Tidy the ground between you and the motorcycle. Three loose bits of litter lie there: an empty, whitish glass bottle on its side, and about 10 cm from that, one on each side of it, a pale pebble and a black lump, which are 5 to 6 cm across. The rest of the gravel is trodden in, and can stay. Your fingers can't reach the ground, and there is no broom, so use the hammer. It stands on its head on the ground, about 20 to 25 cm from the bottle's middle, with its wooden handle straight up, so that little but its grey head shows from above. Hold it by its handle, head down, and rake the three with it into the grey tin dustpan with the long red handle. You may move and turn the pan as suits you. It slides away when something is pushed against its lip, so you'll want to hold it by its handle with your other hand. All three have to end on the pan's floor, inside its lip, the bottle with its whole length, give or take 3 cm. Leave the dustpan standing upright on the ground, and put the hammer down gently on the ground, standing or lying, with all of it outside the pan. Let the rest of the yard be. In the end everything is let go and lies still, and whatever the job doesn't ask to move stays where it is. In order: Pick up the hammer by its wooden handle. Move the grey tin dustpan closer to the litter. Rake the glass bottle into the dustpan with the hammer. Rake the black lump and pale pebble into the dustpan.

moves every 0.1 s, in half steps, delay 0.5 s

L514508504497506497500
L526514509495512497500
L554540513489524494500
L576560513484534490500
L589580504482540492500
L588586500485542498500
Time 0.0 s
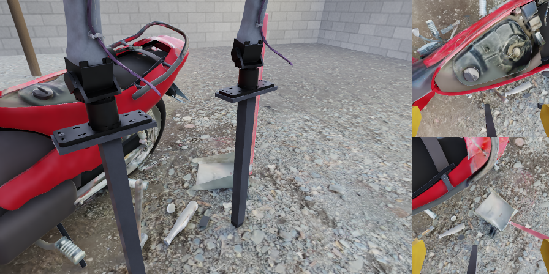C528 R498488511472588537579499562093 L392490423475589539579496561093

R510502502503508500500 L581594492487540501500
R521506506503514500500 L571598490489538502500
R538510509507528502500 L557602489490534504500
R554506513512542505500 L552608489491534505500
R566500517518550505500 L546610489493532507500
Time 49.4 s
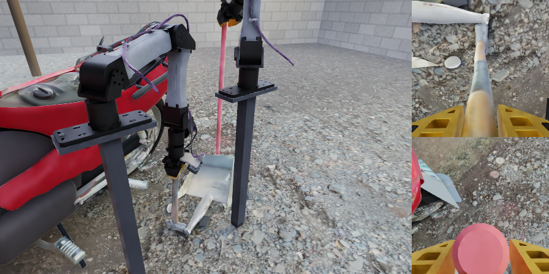C528 R520521560463572558586504550039 L470646442494600496469494405022

L485472441504502496490
L493484434507504496490
L514496450510502496490
L539508468513502497490
L558520494514500495490
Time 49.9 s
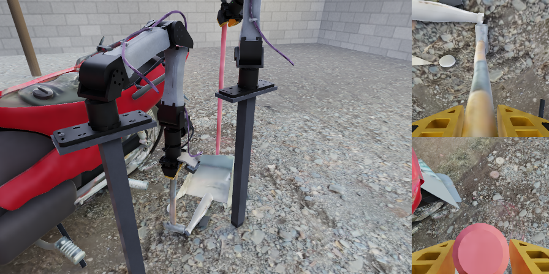C528 R520521560463572558586504550039 L467642435496600494472493404022

L563530505515496492490
L544526514515494492490
L523520511509492495490
L502514506504494499490
L492512497
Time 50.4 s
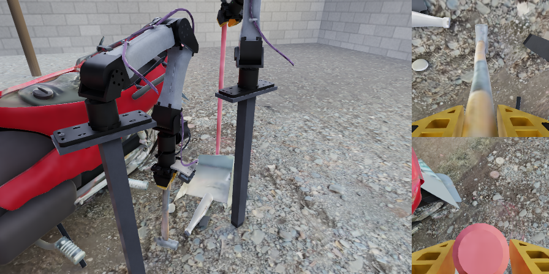C528 R520521560463572558586504550039 L467641419494599490468488406022

L486512491500496506490
L486512491
L486510493
L492508499
L498502507
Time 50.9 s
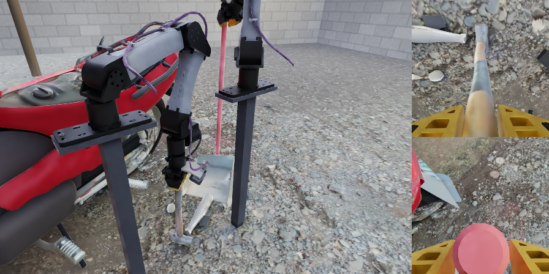C528 R520521560463572558586504550039 L475643422499600496469496405022

L505500512
L506498513
L506498510
L502498506
L503498503
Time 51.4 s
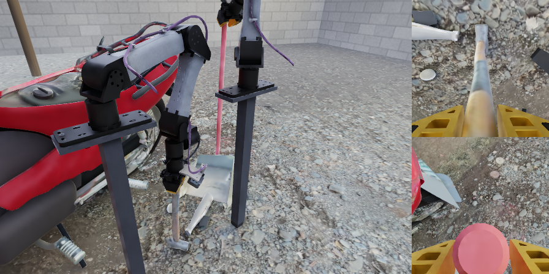C528 R520521560463572558586504550039 L472644419497600493471493405022

L503498503
L503498503
hold
hold
hold
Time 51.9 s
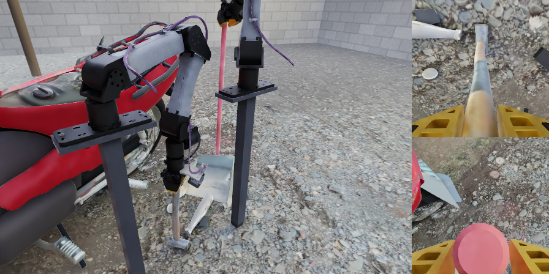C528 R520521560463572558586504550039 L473644420497600495471494405022

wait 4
R500500500500500500488
R499500499500500500488
R499500499500500500465
R499500499500500500471
R500500500500500500477
R499500501499500501477
R499500501499500501477
R499500499 L528498553497504500490
R499502499 L553498605496508501490
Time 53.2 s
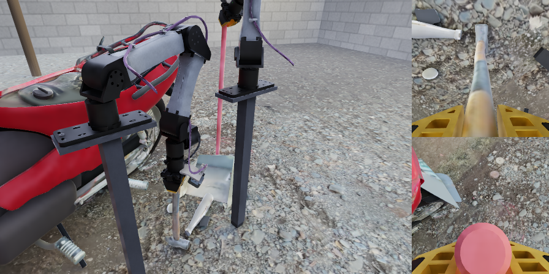C528 R520521560463572558586504550023 L473644420497600495471494405022

R499504496 L581496658491512502490
R499506493 L599490693493516501490
R499506493 L605488703493518501490
R498508491 L604492699493518501490
R496510490 L581492661504512496490
R496510490 L560484628516508488490
R496510490 L547476605526504485490
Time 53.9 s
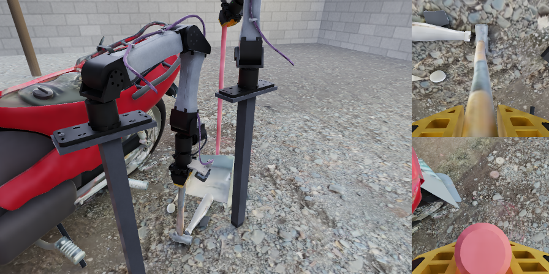C528 R520521560463572559586503550023 L481645437493599488468487406022

R496510490 L549476604528504483490
R496510490 L550476605528504483490
R496510493 L550476605528504483490
R496510493 L549476601529502485490
R496510493 L548476599529502485490
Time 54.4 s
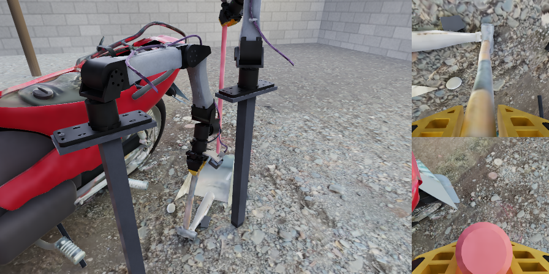C528 R521520560464572559587503550023 L488648449486596474464471412023

R496510493 L549476601529502485490
R496510493 L548476596529500485490
R496510493 L548478596529500485490
R496510493 L548478596529500485490
R498508494 L548478596529500485490
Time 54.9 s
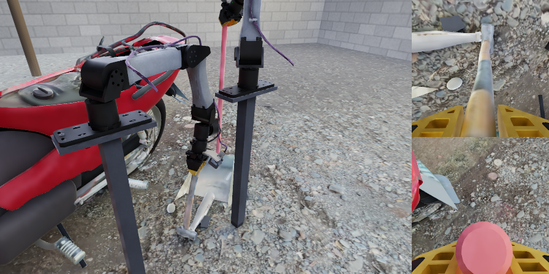C528 R521520560463572559587503550023 L488648449486595473463470412023

R498508494 L548478596529500485490
R498508494 L548478596529500485490
R498508494 L548478596529500485490
R496508496 L548478596529500485490
R498506494 L548478596529500485490
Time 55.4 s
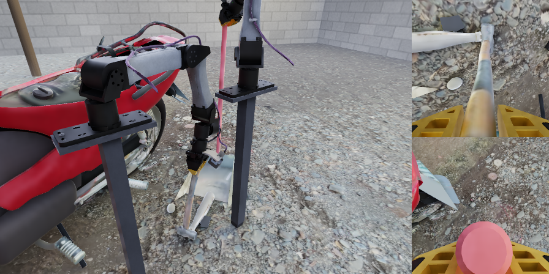C528 R521520560463571560587503550023 L488648449486595473463470412023

R498506494 L548478596529500485490
R498506494 L547478595529500485490
R496506496 L548478596529500485490
R496506496 L548478596529500485490
R498506494 L548478596529500485490
R500500500500500500490 L500500500500500500490
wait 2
L502500506
R500502500 L489498512503506497490
L475496517504514496490
R500504500 L460494524504522496490
R500506500 L453488534506526495490
R500506500 L452484542507530496490
R500506500 L452484548509534498490
R500506500 L453486555511536501490
R500506500 L454486560513536502490
R499506499 L452486566515534502490
R500506500 L452484572515532502490
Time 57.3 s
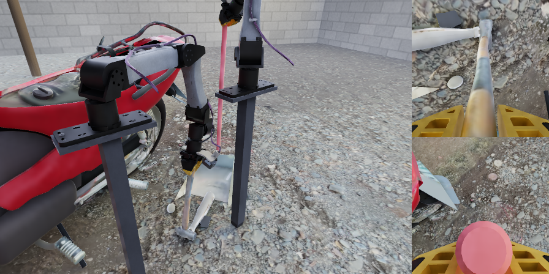C528 R521520560463571560587503550023 L482648450488596473455471416023

R500506500 L453484576517528504490
R500506500 L457484581517524504490
R499506499 L471484573518518505490
R499506499 L483484566517512507490
R499506499 L494486551514506504490
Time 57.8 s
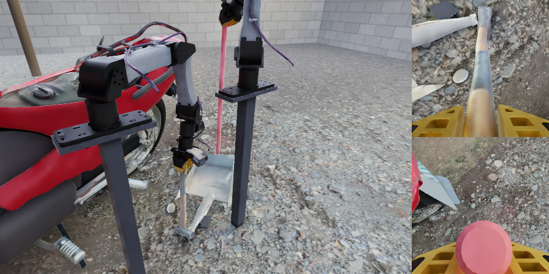C528 R521520560463571560587503550023 L474648455488596475440472424022

R500506497 L502486538510502502490
R500506497 L504488534508500501490
R500506497 L505488533508498501490
R500506497 L504488529507498499490
R499506499 L502492514
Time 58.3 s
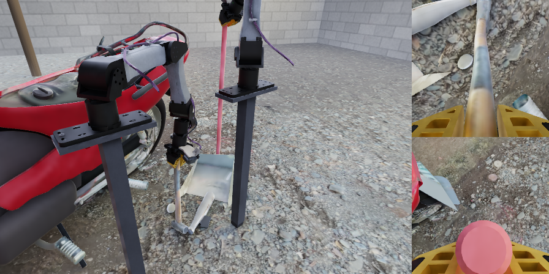C528 R521520560463571560587503550023 L468648461484597480433475430022

R500506497 L497496497
R500504497 L495496486494500502490
R500506497 L496498480491500502490
R499506499 L496498480491500502490
R500506497 L496498480491500502490
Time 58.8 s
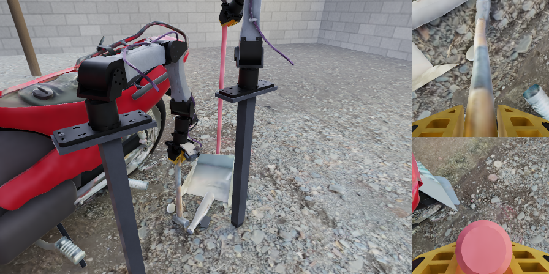C528 R521520560463571560587503550023 L469647468485598486433480429022

R500506497 L496498480491500502490
R500506497 L496498480491500502490
R500506497 L496498480491500502490
R500506497 L497498481491500502490
R500506497 L497478481494498500490
R499506499 L497460481496496498490
R500504497 L496434477499486499490
R500506497 L497412481502478496490
R499502499499500499514 L497420473504452496490
R500500500 L497440463504428496490
R499500501500500500510 L499472442503408495490
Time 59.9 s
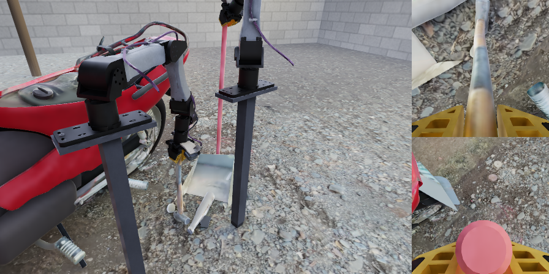C528 R521520560463571560587503550023 L469646467486598486433480428022

R501488513506500498500 L501496422500396494490
R500478527512502495500 L505506403496388493490
R507464547522502491500 L508504394495384494490
R512460559528506486500 L514500392495382494490
R516458566531506486500 L525498398499382493490
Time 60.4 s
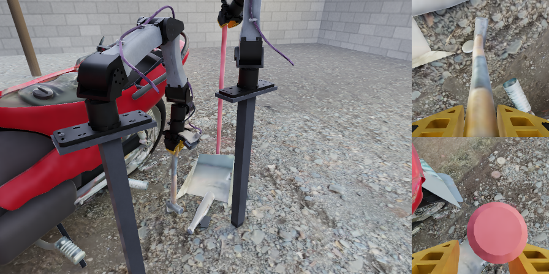C528 R520523557461573555586508550036 L467632463489599487456483412022

R517456568532506485500 L543500406502380490490
R520454568532508485500 L562502410506382489490
R520452568534508484500 L583506416508386485490
R520450568534508484500 L594508417507388481490
R520450568534506484500 L603514417504394478490
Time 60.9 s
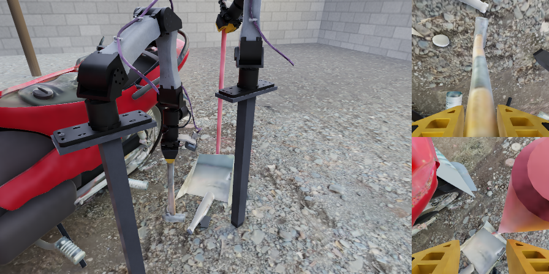C528 R517527553456576548584517551034 L464632443497598481521482404022

R521450566534508484500 L605520420504398475490
R523448568534508484500 L588540433503418476490
R523450562534506484500 L566560445499436477490
R519458555531506486500 L535574455497456481490
R518460551529504488500 L510578459495472488490
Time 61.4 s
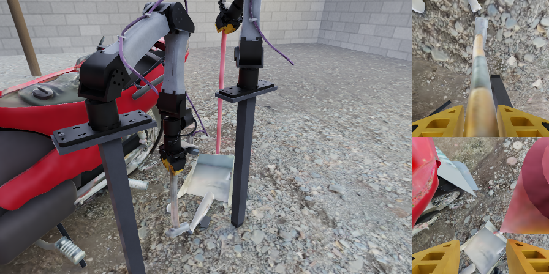C528 R516527553455576547584518551034 L473632425503599487575489435022

R515460548527504492500 L497568463496484493490
R510464542527502495500 L496558466498490494490
R504476529520500498500 L499542469499496493490
R502488514511498501500 L505532472499498490490
R498496504 L507524472499500487490
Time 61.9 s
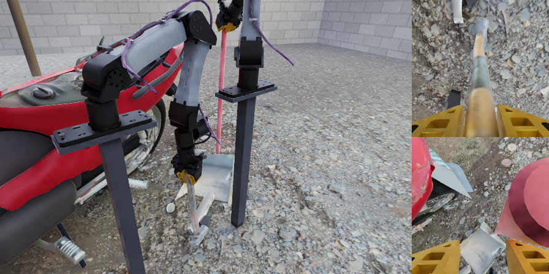C528 R518526556460577550586512550034 L485639420512599493592486463022

L509522471498500486490
R496504496 L508522469498500486490
R496508490 L505522466497500487490
R495508488494498502500 L507520472498500486490
R494508490494498502500 L509514476497500487490
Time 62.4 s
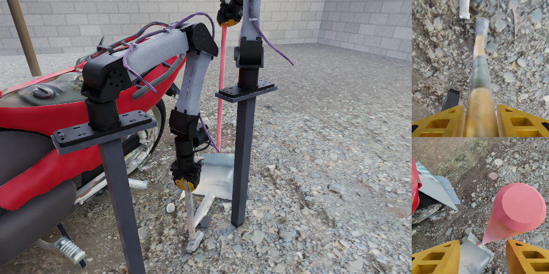C528 R520521562464571560587503549034 L484644419509599494594489467022

R495508488494498502500 L508510479498500489490
R496508490 L508510479496502490490
R496508490 L510510484496502490490
R496508490 L511510485495502491490
R499508490 L511510485495502491490
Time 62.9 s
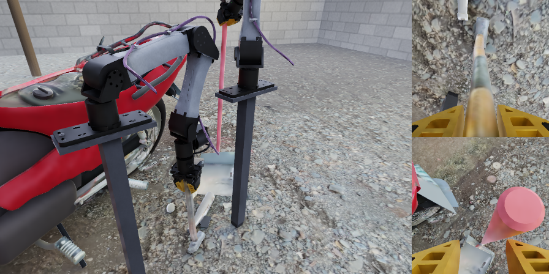C528 R520520562464570561587502550034 L484645418510599495594489467022

R499508490 L511510485495502491490
R501508492 L511510485495502491490
R502508493 L511510485495502491490
R503508495 L512510487495502491490
R502506496 L512510487495502491490
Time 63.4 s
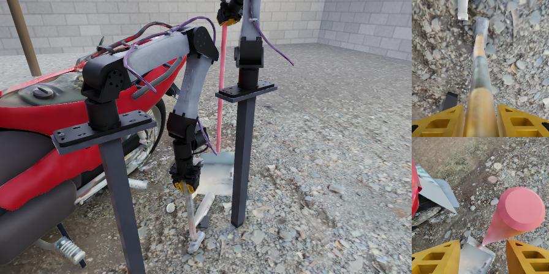C528 R519520562463570561586503550034 L484645418511599496594488467022

R503506497 L512510487495502491490
R504504499 L512510487495502491490
R503504500 L512510487495502491490
R503502500 L512510487495502491490
L512510487495502491490
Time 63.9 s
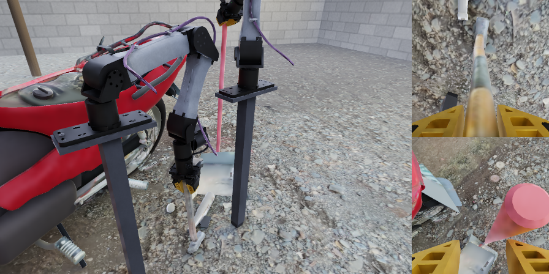C528 R519520561461571559586504551034 L483645418511599496594488467022

L512510487495502491490
L512510487495502491490
L512510487495502491490
R515500502501502499520 L515506502493504493490
R530500503501500499520 L517504519495506494490
R533500516501500499519 L521500535495506494490
R531500529500500500508 L524496554496508496490
R506498540501496501496 L512494559499514496490
R487490549503494503495 L496494559500520497490
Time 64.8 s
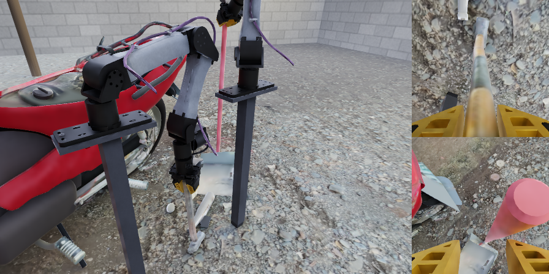C528 R519521561462571559586505550043 L483645418511599496594488467022

R477482550505496503492 L480492555504526499490
R474478549505496503495 L468492558506528500490
R475480538505496503486 L458492558510530502490
R481484527503498503489 L450492558511532506490
R492488518503500503494 L447492558512534511490
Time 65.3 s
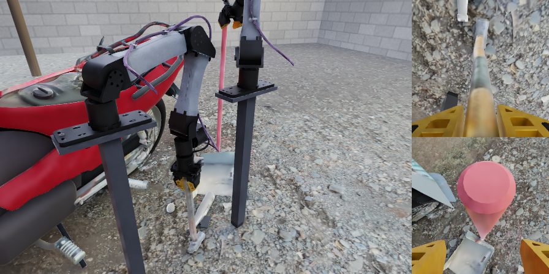C528 R524524564464573558587504549055 L484646422511599491593486465022

R493486517 L445492559512538513490
R495486518 L441490560513540515490
R493486517 L435490563513540518490
R492488515 L431490567514540519490
R494492508 L429490568514540522490
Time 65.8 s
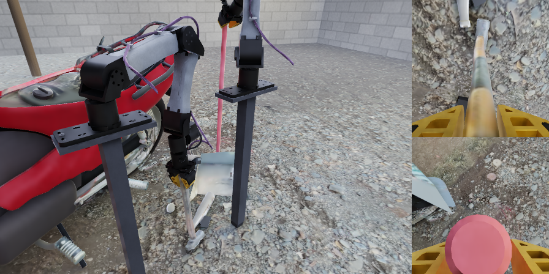C528 R522523568463573558586503550040 L478646426515598489587482454022

R494496505 L429490574514540522490
L427488578516538524490
L426488582516536524490
L423488585517534525490
L433488578517526525490
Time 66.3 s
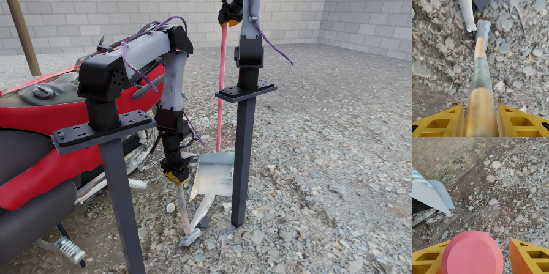C528 R521521570463572559586503550040 L473646431515598488576480438022

L443488569518518527490
L451488562518512527490
L454488562518510527490
L454488562518508527490
L454488562518508527490
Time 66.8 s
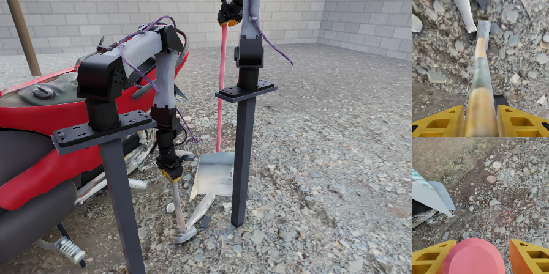C528 R521521570463572559587504550040 L467646435515598486563479425022

L454488560518506527490
L456488555518502527490
L460490551517500525490
L465490547517500525490
L468490542516498524490
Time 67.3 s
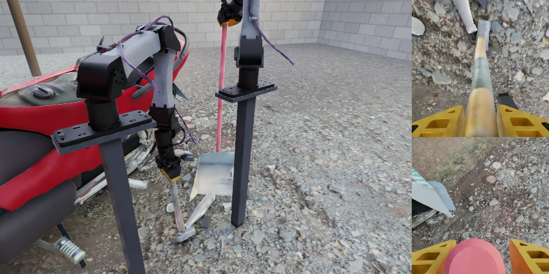C528 R521521570463572559587504550040 L467646436515598485560480422022

L471490534513498521490
L477492528512498516490
L483494523509498513490
L492494515507498507490
L500496506
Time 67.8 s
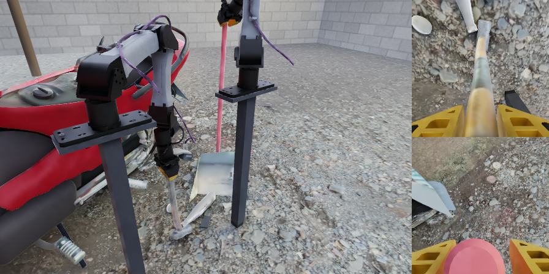C528 R521521570463572559587504550040 L464646439510599487559483421022

L507498496
L513498491495500491490
L518498487494500490490
L518498487494500490490
L516498488495500491490
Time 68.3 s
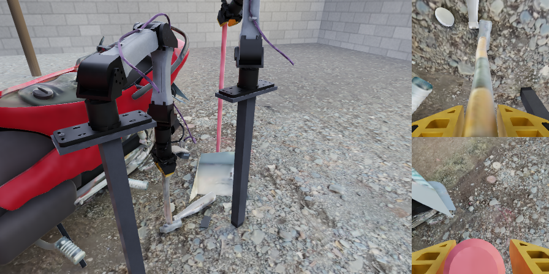C528 R521521570463572559587504550040 L459645444499600494560496420022

L513498488495500491490
L511500488495500494490
L509500486496500496490
L505502485
L501504483
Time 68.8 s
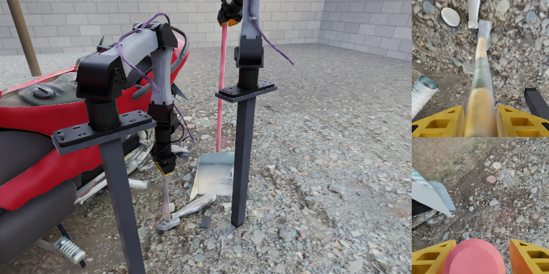C528 R521521570463572559586504550040 L459645444500600495561496420022

L497504484
L497504484
L498504486
L498502489
L498502491
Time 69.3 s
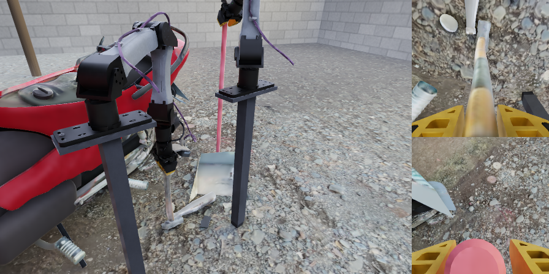C528 R521521570462571559586504550040 L461645445503600495561495421022

L499502493
L498502494
L499502496
R499500499500500500488 L499502496
R496500498500500500488 L499502496
R496500498500500500465 L499502496
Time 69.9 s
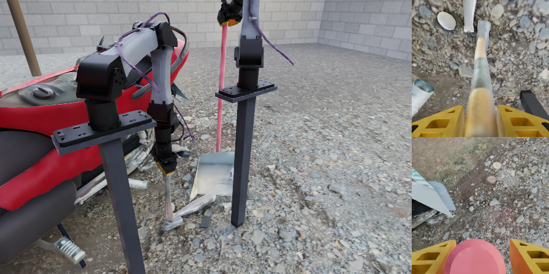C528 R521521570462571559586504550040 L461645444503600494561494421022

R497500497500500500471 L499502496
R501500499500502500477 L499502496
R503500497500502500477 L499502496
R503500497500502500477 L499502496
L510488496
L523472496
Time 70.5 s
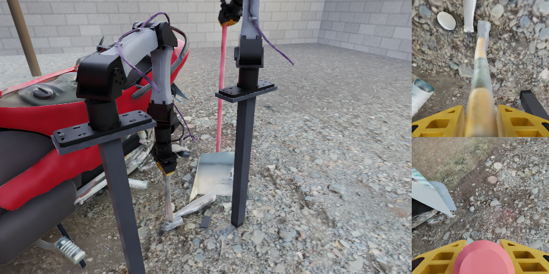C528 R520521570462571559586504551023 L461645444503600494561494421022

R498502504 L540454500
R494506508 L552438507
R485506516497502497490 L568444531
R477506526 L578458549499498499490
R473508529496504496490 L587472568
R477510526493506495490 L593478578500496497490
R489512512492514497490 L593482578502494496490
R500514503492518497490 L592488571499494496490
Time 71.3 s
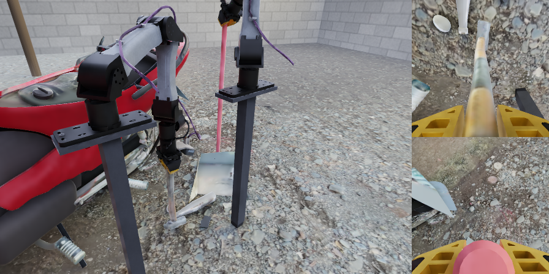C528 R520521571462571559586504551023 L467639442502600493559493420022

R509514492492524497490 L578500552495494497490
R514516485492528497490 L562514531490496501490
R515516478493530498490 L547526511484496503490
R517516471493530498490 L538530501481498506490
R516516473493528498490 L535530501481498506490
